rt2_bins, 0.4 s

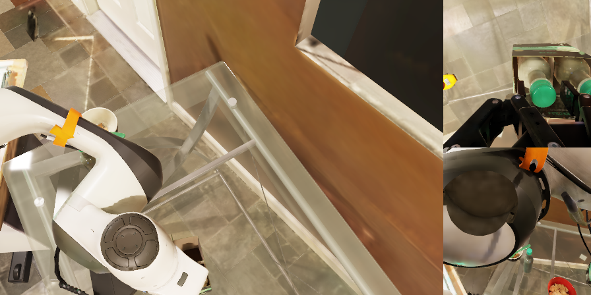R 606 -447 160, 0 1 -100, -26 97 1, 44. Camera 708 -571 971, 3 45 -89, 100 -6 0

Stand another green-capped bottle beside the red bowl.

0 128 128 131 129 129 128 255
